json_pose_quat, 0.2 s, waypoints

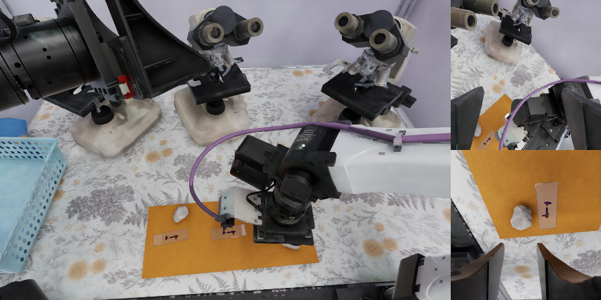R 133 -136 68, 1 5 -100, 100 -9 0, 38. L 217 42 398, 59 -80 -10, -67 -56 49, 87. Camera -47 -2 571, 61 -2 -79, -5 -100 -1
{"right": {"position": [0.133, -0.136, 0.068], "rotation": [0.015, -0.739, -0.673, -0.020], "gripper": 0.038}, "left": {"position": [0.217, 0.042, 0.398], "rotation": [0.444, 0.725, -0.155, 0.503], "gripper": 0.087}}

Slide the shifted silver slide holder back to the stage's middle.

{"right": {"position": [0.135, -0.137, 0.068], "rotation": [0.011, -0.741, -0.671, -0.021], "gripper": 0.034}}
